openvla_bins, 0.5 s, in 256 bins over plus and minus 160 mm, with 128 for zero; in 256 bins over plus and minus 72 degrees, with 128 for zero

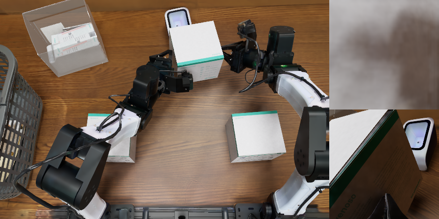R 170 -180 847, -77 -33 55, 64 -45 62, 0. L 15 -147 855, 39 -70 61, 10 68 72, 61. Camera 915, -4 -33 -94

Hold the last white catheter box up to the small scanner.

139 123 136 128 133 133 0 112 121 138 127 124 121 154
